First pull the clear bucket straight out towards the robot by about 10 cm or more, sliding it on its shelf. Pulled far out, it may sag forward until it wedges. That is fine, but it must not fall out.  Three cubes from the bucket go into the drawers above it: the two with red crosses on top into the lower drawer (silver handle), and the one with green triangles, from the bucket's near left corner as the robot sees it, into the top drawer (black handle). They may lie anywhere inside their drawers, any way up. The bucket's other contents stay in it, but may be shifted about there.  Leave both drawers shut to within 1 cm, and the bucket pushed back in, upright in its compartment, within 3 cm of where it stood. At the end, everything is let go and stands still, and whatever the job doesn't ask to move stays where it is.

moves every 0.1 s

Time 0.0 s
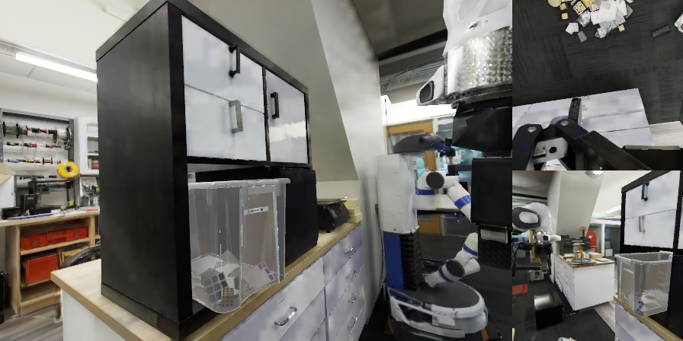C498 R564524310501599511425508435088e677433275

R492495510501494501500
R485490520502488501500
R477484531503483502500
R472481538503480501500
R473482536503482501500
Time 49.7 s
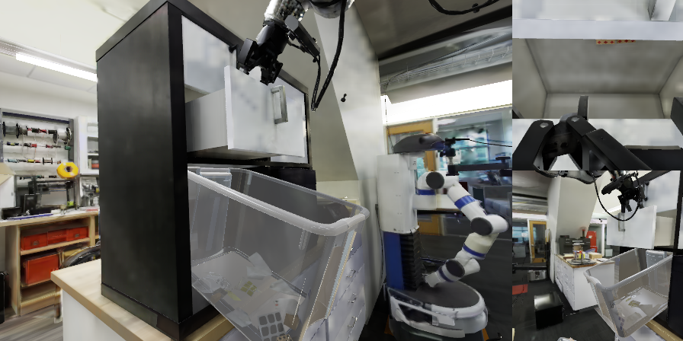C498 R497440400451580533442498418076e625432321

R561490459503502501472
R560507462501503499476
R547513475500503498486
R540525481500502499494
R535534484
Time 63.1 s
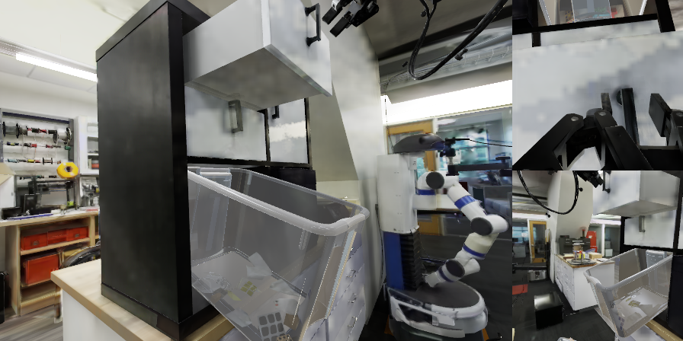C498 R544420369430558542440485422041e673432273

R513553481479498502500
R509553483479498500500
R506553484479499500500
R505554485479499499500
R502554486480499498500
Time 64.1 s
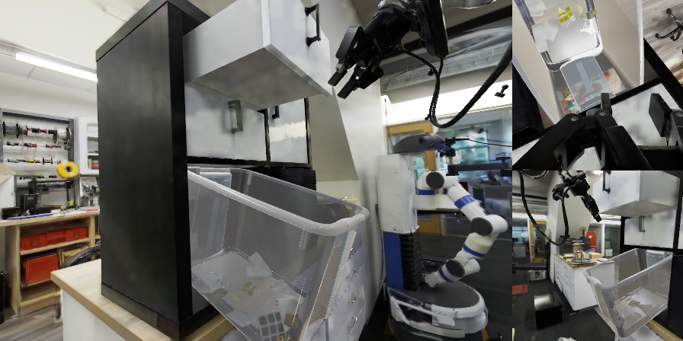C498 R545455368435574519435460436041e674431277

R493547491484499497500
R494539491486499498500
R492539493486499498500
R490540494486500498500
R488545494486500498500
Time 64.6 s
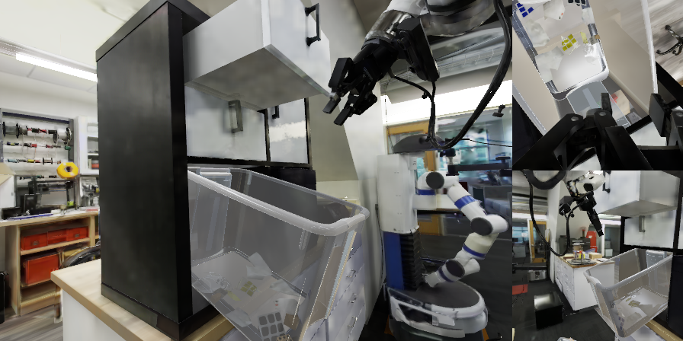C498 R542468370439578511432455442041e670429282

R490536493488500499500
R488537495489500499500
R486538497489500499500
R483542499489501499500
R485534499491501500500
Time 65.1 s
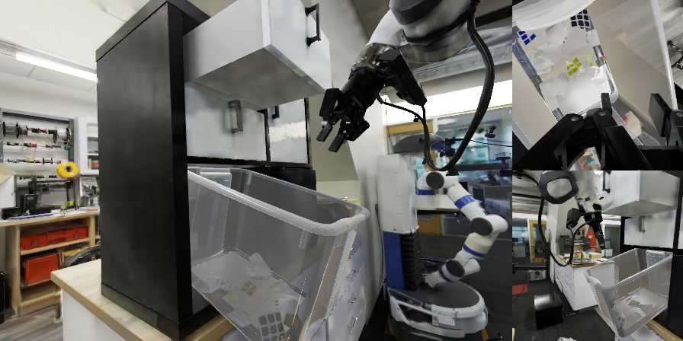C498 R538484371443582502429452449041e663426289

R483535500492501500500
R481535501492500501500
R479538502492500501500
R482530501494500501500
R480532502494499501500
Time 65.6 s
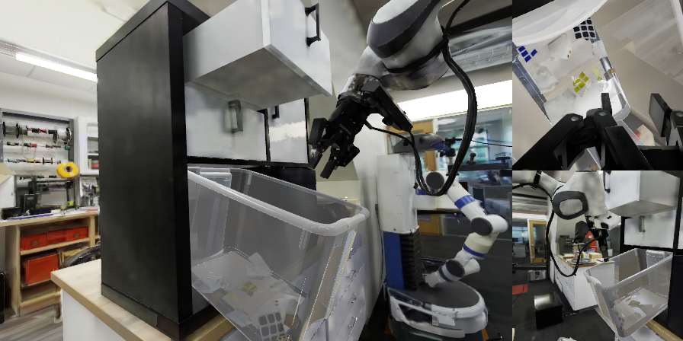C498 R533498373446584497426450455041e655425296

R478533502494498501500
R475537503494498501500
R479529502496498502500
R478532502496497501500
R478533501496496501500
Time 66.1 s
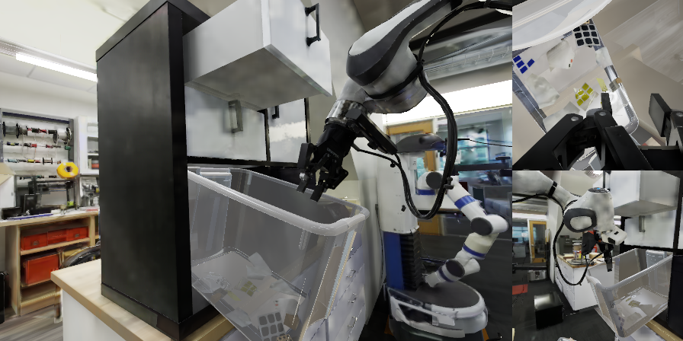C498 R527511375448585492425450457041e646425304

R476537502496496501500
R480530501497496501500
R480533500498493499500
R479535498499489497500
R479535497499487496500
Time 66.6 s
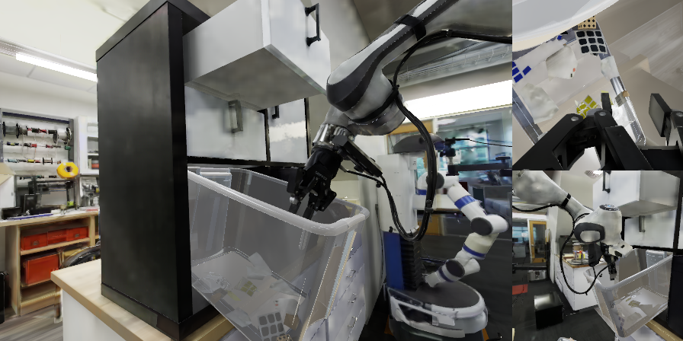C498 R521524377451586486427451453041e636427312

R482536495499483492500
R486535494499479489500
R489533492499477487500
R490532491498476486500
R491535488494478484500
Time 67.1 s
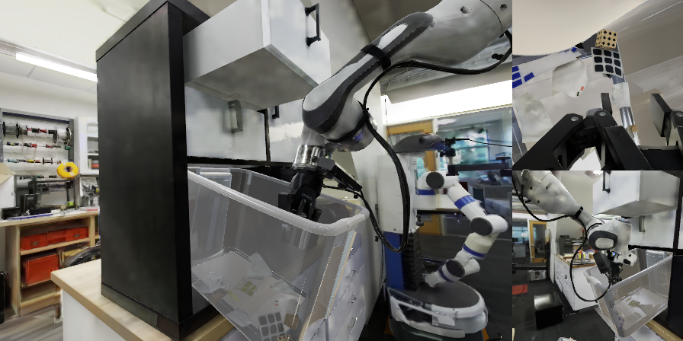C498 R518537376467592478432460438041e625432320

R491538485490481483500
R490541483486487482500
R489544481483493481500
R489543480482499482500
R489538481483503483500
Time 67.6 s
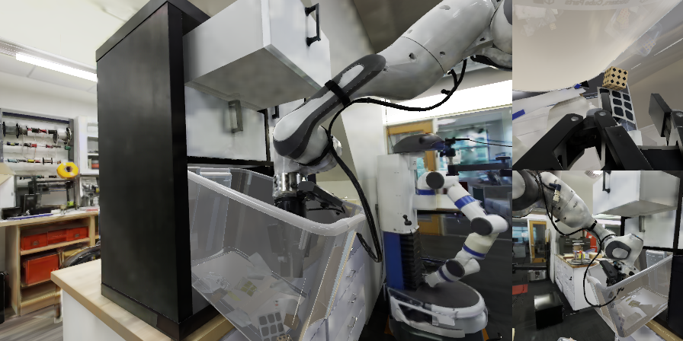C498 R516552370491591459433464435041e610443331

R490528484486504486500
R490520485489505489500
R490513485490506491500
R491508484491506492500
R492505484492505494500
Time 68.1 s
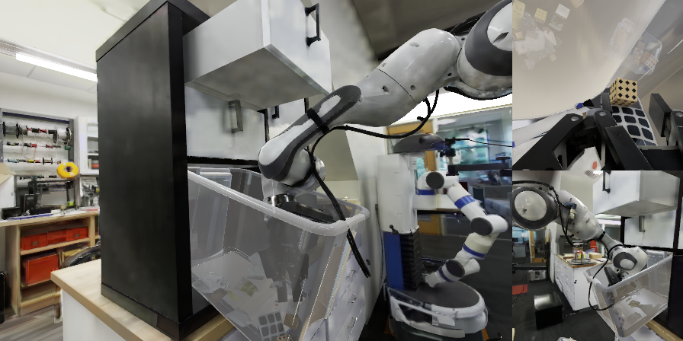C498 R514564367501585448424467444041e602454338

R493501486493504496500
R494500487494503497500
R495500487494504497500
R495501486494504496500
R495502486494504496500
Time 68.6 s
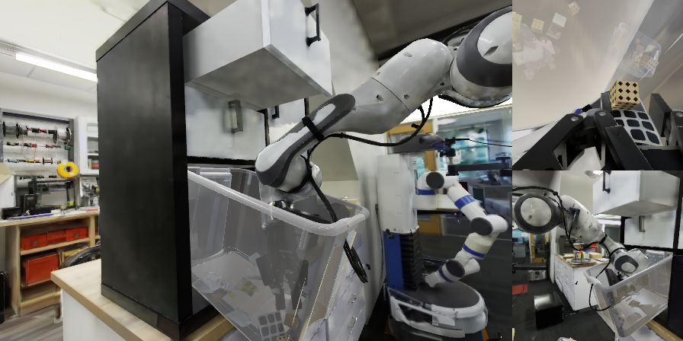C498 R514567366502584445420468449041e600458340

R495502486494504496500
R495499487495503497500
R495496488495502498500
R496494489496501499500
R496493489496501500500
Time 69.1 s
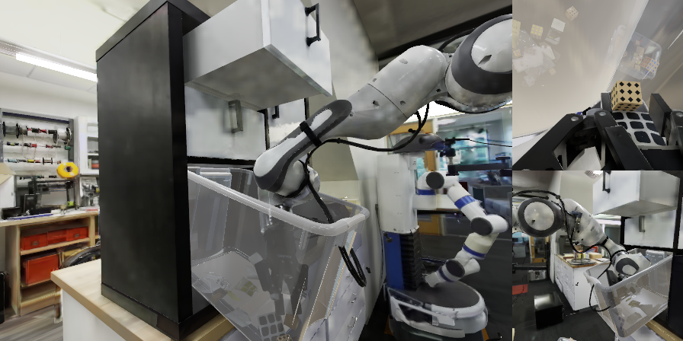C498 R513569366503583444418470451041e598460341

R496492489496501500500
R497493489496501500500
R498494491
R499496493
R499498496
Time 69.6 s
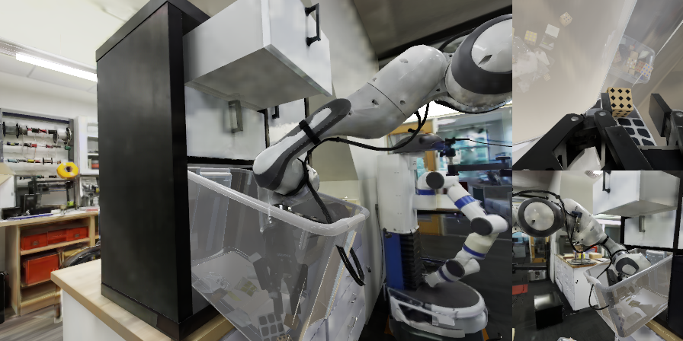C498 R512567363502580441418468453041e598460340

R500499498
hold
hold
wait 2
R500504499499501498500
R500509498498503497500
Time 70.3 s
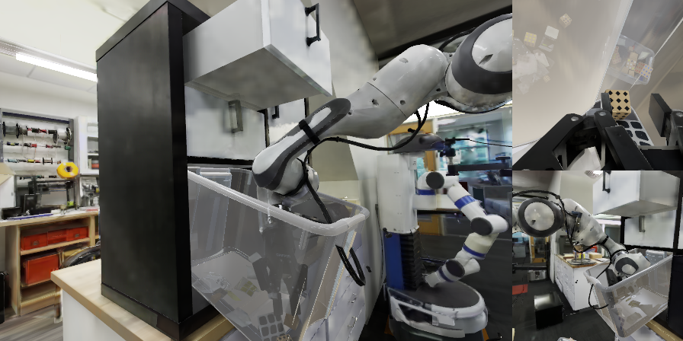C498 R512567362502580440417468454041e598460340

R499512498497505496500
R498515499497506495500
R497519500497505496500
R495521501497504496500
R495517501498503498500
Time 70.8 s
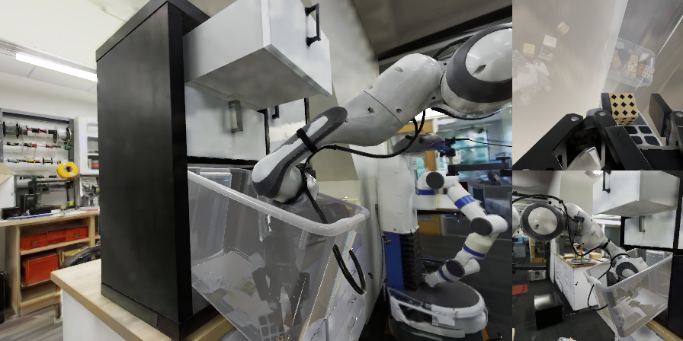C498 R512572361503578437413471460041e597463342

R494516502
R494515502
R494514502
R494514502
R493514501
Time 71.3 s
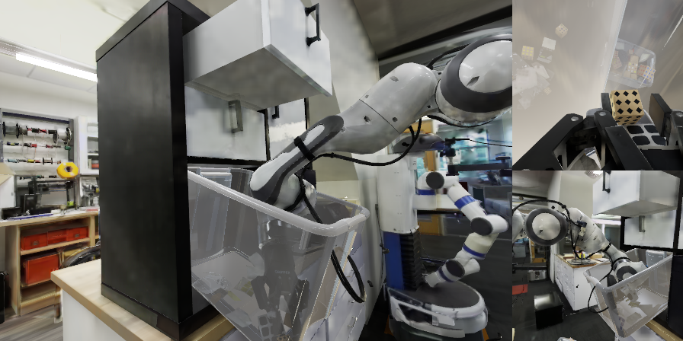C498 R511576361503577436412471462041e595466343

R493515501
R493516501
R493515502
R493513502
R494511503
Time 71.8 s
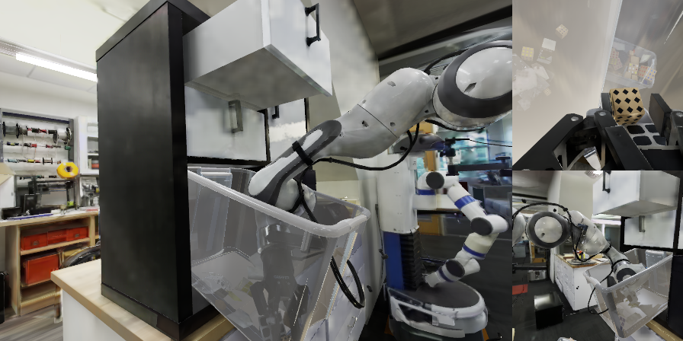C498 R511578360503577436412471461041e594468343

R494509503
R494508503
R495508503
R495507503
R496506502
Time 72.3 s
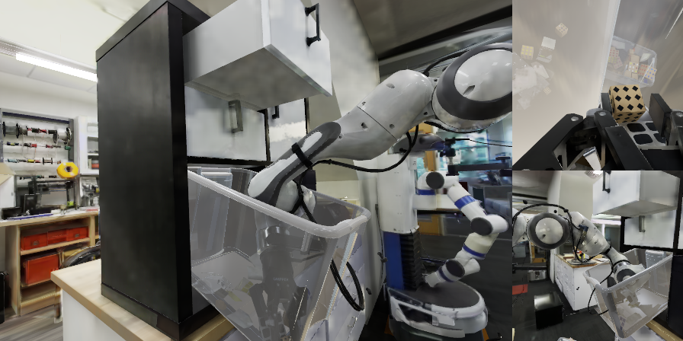C498 R510579360503577436412471462041e594468343

R496505502
R496504502
R497504502
R498503501
hold
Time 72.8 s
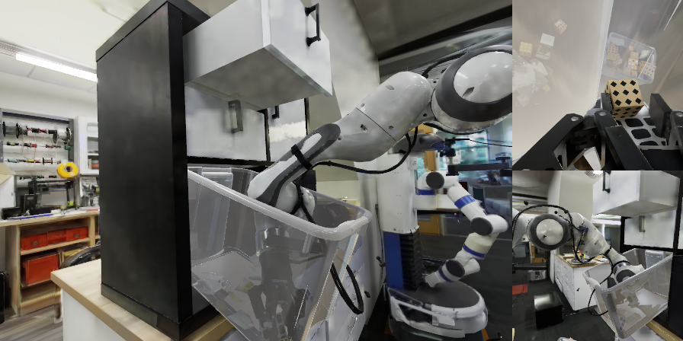C498 R509580361502577437412471462041e593469343

hold
hold
R501500500500499500495
R502501500500499500495
R503502499
R505502498
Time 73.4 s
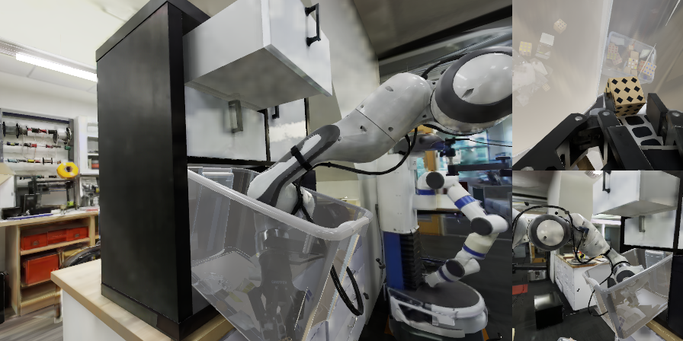C498 R509581361502578437412471462036e593469343

R505501499
R504501499
R504501499
R504501499
R504500499500499500465
R504500499500499500465
R504500499500499500468
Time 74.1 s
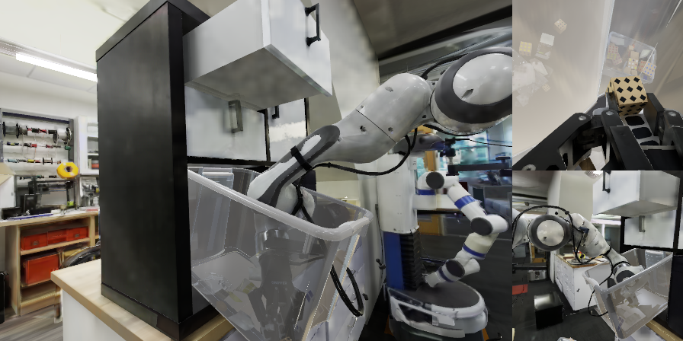C498 R509581361502577437412471462031e593469343

R504500499500499500470
R504500499500500500470
R504500499500500500470
R504500499
R504500499
R504500499
R504500499
R504492501
R503484503
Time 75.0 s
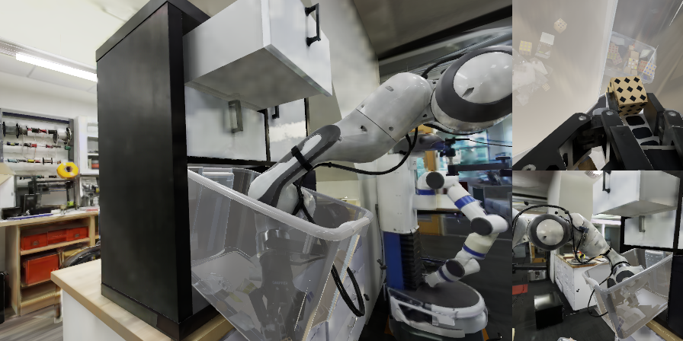C498 R510581361502578437412471462031e594469343

R504474506
R505465508
R506463507501497501490
R508463505502495502490
R509468501502493503490
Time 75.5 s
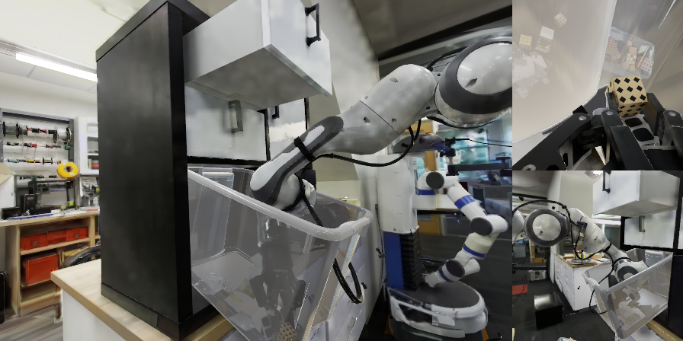C498 R510575364500579439414469460031e596466343

R509472499502492503490
R508474500502492503490
R507474501503492504490
R506472502504491505490
R506470503505491506490
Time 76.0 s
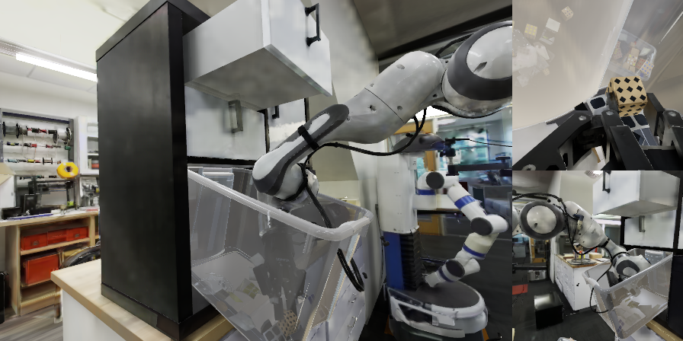C498 R512570365501581442419467451031e597461341

R505467504506491508490
R506465505507491509490
R507462505508490510490
R509459506509490511490
R510453507511490514490
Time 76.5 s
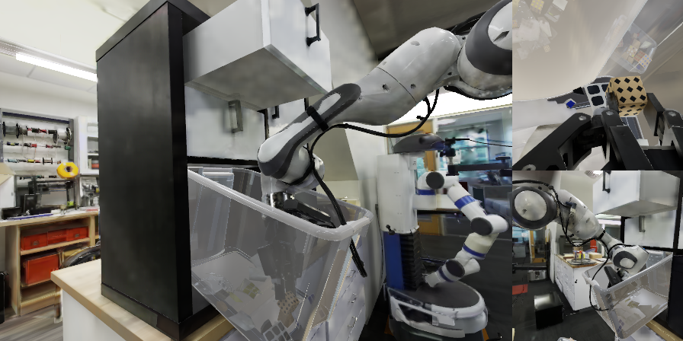C498 R512562368498586449430462439031e602454338

R512447508513491516490
R515441507514496518490
R517436505514500520490
R518438502511508519490
R517441498507514519490
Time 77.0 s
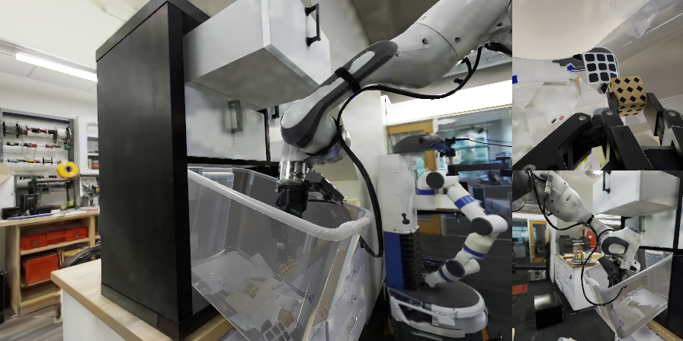C498 R514543374477591466441459430031e617438328

R516446495503518518490
R515450494501520518490
R516446494501520517490
R518440494502520516490
R520436492503515514490
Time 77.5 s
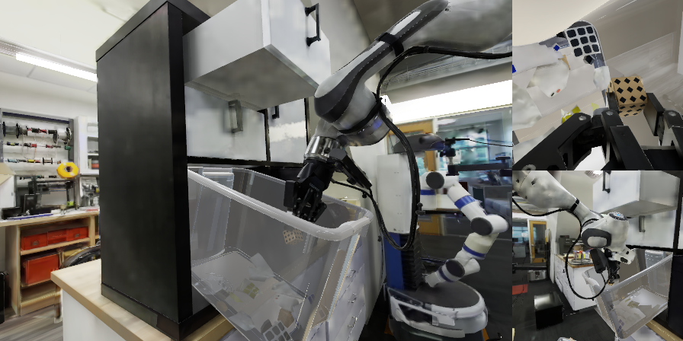C498 R519528375452585479435450443031e633429315

R521435490504511511490
R515450490503507508490
R508466491501505505490
R502480493499503503490
R497488496497503502490
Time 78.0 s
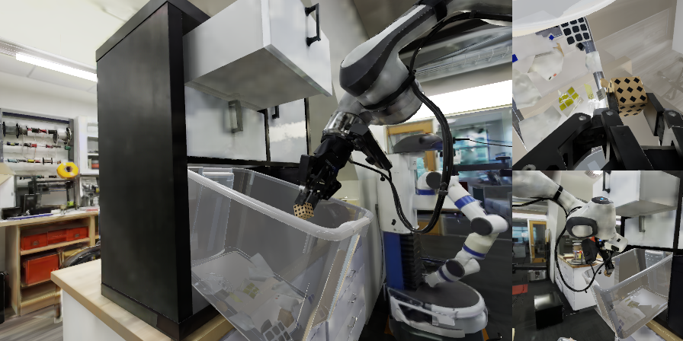C498 R525516373446583486435448444031e644425306

R495490497497503502490
R494488498497502502490
R494489499498502502490
R495490499
R497492500
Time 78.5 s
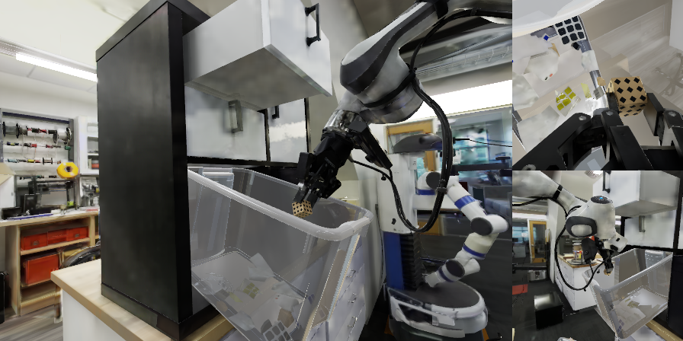C498 R524514372444582486435446447031e644425305

R498495500
R499498500
hold
hold
hold
hold
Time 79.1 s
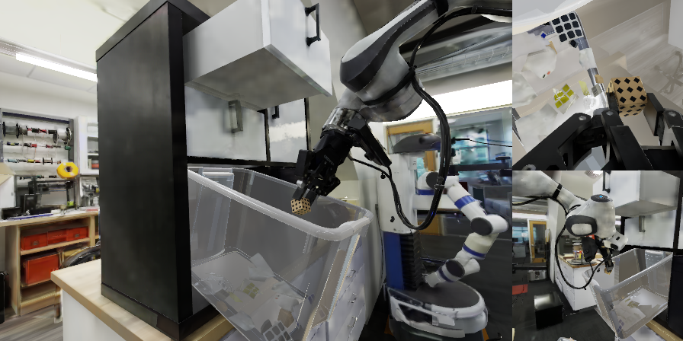C498 R523513372443581487435446447031e644425305

hold
hold
hold
hold
R506484499503499501490
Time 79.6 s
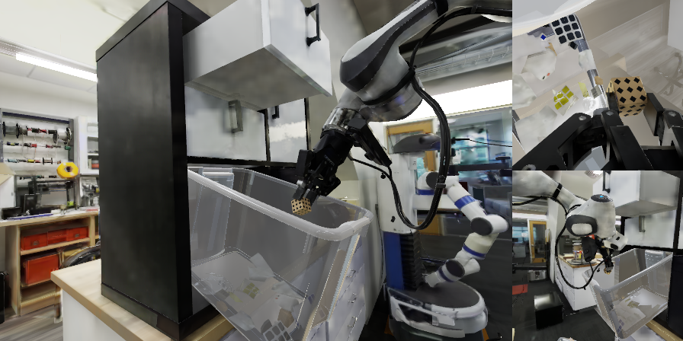C498 R524513372444581486435446447031e644425305

R512467497507499502490
R519447492512497503490
R527433487517494502490
R530428481521491502490
R532429478523489501490
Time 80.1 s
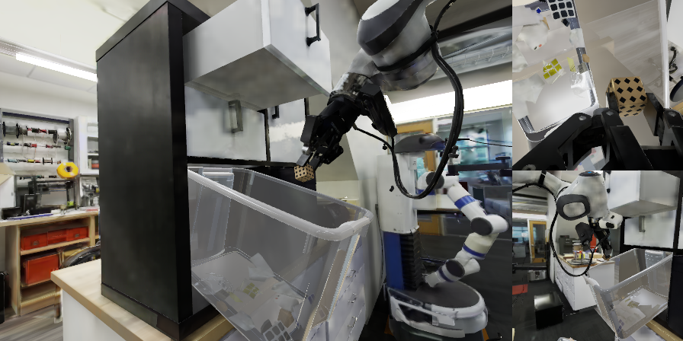C498 R527492370440580495442452435031e654425296

R529437477523487500490
R526444477524486499490
R522451479524484499490
R517453481524483499490
R514454482523481499490
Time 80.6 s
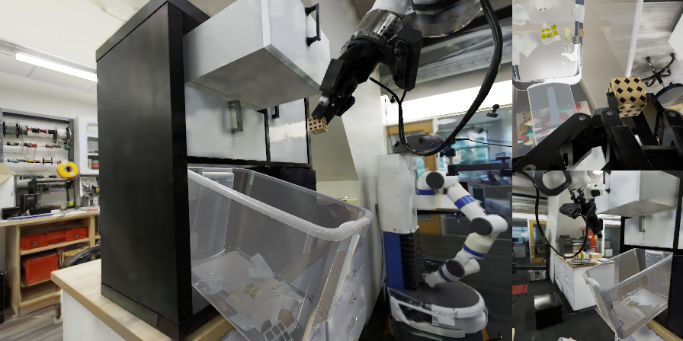C498 R533469362439579506455472415031e666428284

R511453482523481500490
R508452482522480500490
R506451481522479500490
R505450482522478501490
R504449484521478501490
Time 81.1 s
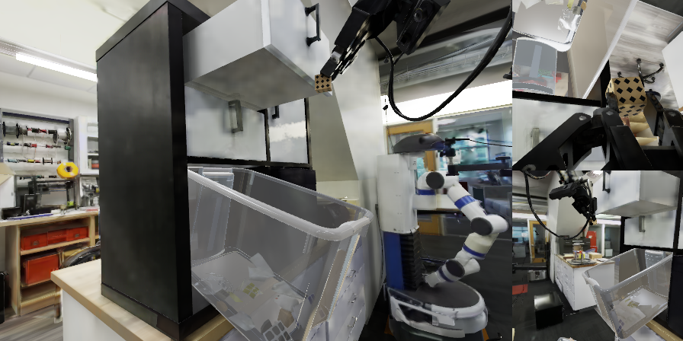C498 R535451354436576512477496403031e672430280

R504448487521478502490
R503448489520478503490
R501447492520478503490
R499447495520478503490
R498446497521478504490
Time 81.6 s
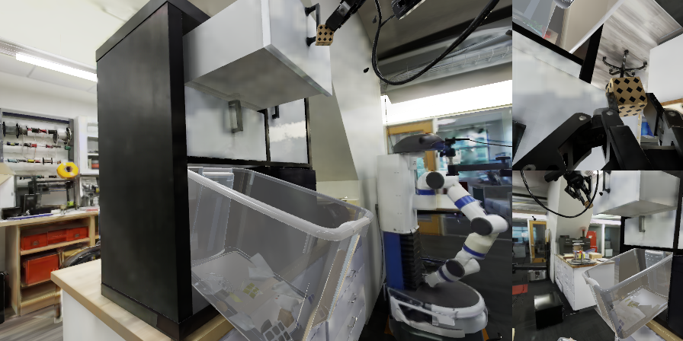C498 R536430349429570512502519402031e675430282

R497446500521478504490
R495447502520478504490
R494448504520478503490
R492450506520478503490
R491451507520479503490
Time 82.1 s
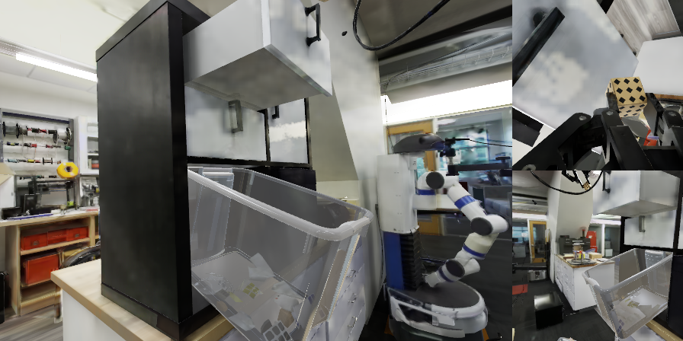C498 R536411348422562509524542413031e675429287

R489453510521479503490
R488454511521479503490
R485457515522480503490
R482459519523481504490
R478464523524483503490
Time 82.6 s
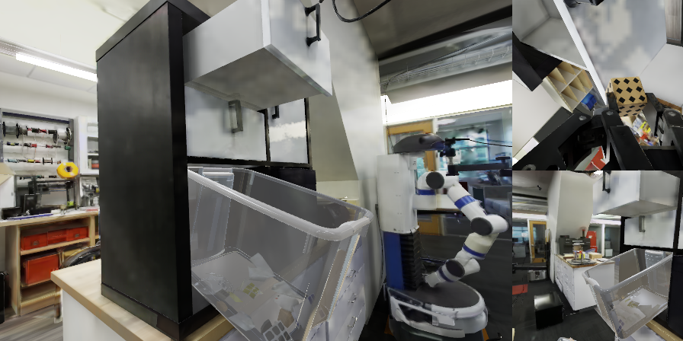C498 R533395351418557506539564434031e670427295

R475469525525484502490
R473476527526485500490
R472481529526486499490
R472487531527487497490
R473492533527488495490
